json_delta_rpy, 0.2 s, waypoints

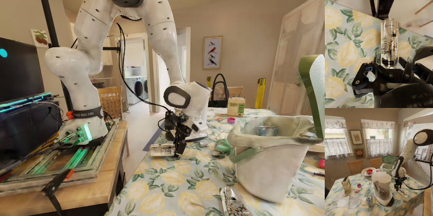R 393 -72 28, -29 18 -94, 18 98 13, 82. Camera 268 -629 407, 12 96 -27, 99 -14 -4

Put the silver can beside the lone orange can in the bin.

{"arm": {"position": {"x": 0.7, "y": 3.7, "z": -3.5}, "rotation": {"roll": -0.3, "pitch": -0.4, "yaw": -0.3}, "grip": 0.63}}
